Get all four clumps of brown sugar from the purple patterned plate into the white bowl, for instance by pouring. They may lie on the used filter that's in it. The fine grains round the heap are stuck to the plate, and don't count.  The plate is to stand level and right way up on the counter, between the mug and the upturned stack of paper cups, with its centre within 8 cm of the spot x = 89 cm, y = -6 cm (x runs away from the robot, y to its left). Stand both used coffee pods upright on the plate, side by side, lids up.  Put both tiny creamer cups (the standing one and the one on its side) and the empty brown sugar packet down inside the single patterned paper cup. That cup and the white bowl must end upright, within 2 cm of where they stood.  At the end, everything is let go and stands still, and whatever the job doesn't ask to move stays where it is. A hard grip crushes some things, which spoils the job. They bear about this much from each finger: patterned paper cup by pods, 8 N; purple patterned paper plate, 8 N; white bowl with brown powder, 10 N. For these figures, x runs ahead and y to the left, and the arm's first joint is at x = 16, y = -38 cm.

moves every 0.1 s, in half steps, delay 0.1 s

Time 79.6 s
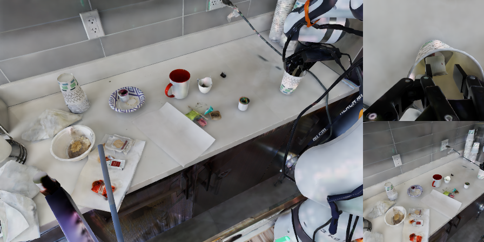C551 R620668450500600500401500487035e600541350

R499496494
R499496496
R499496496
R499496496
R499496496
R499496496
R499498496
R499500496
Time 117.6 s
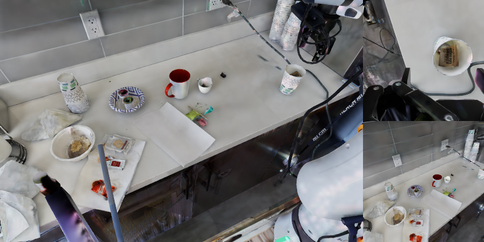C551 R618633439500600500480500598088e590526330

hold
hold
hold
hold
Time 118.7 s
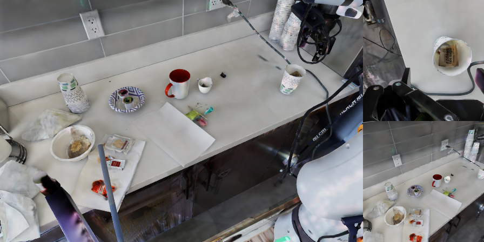C551 R618633439500600500480500598088e590526330

done
